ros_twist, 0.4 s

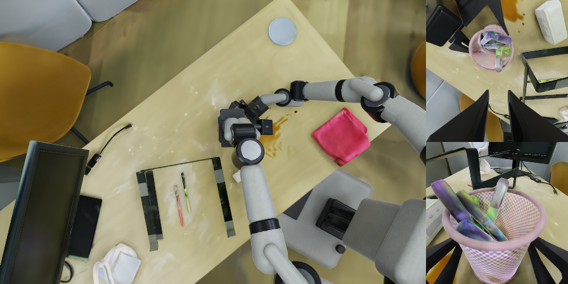R 503 -71 49, 34 92 -18, 94 -35 1, 84. L 516 -41 191, 14 7 -99, -51 86 -1, 26. Camera 502 70 1200, 3 -6 -100, -88 -48 0

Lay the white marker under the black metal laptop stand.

right_twist: {linear: {x: 0.000, y: 0.000, z: 0.000}, angular: {x: 0.00, y: 0.00, z: 0.00}}
right_gripper: {position: 0.077}
left_twist: {linear: {x: 0.003, y: 0.001, z: -0.036}, angular: {x: 0.00, y: 0.00, z: -0.02}}
left_gripper: {position: 0.026}
